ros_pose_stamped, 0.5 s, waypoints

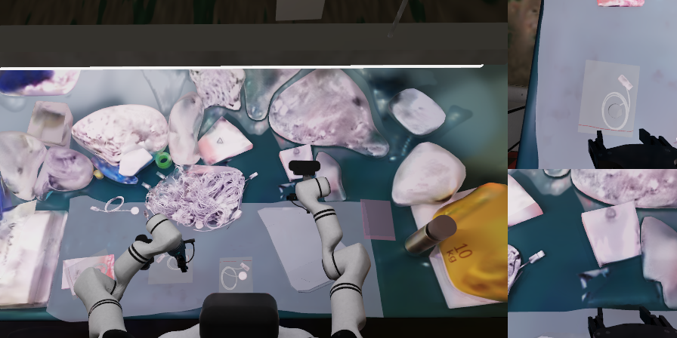R 505 -212 53, 29 0 -96, 0 -100 0, 63. L 294 190 66, 0 1 -100, 98 18 1, 64. Camera 24 -42 1283, 44 0 -90, -1 -100 0
right_pose: {position: {x: 0.5051, y: -0.2119, z: 0.0529}, orientation: {x: 0.989, y: -0.001, z: 0.146, w: 0.001}}
right_gripper: {position: 0.0634}
left_pose: {position: {x: 0.2939, y: 0.1903, z: 0.0662}, orientation: {x: 0.641, y: 0.768, z: 0.004, w: 0.000}}
left_gripper: {position: 0.0642}

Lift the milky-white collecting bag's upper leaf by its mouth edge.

right_pose: {position: {x: 0.5068, y: -0.2107, z: 0.0481}, orientation: {x: 0.989, y: 0.001, z: 0.146, w: 0.001}}
right_gripper: {position: 0.0642}
left_pose: {position: {x: 0.2942, y: 0.1907, z: 0.0662}, orientation: {x: 0.640, y: 0.768, z: 0.004, w: 0.000}}
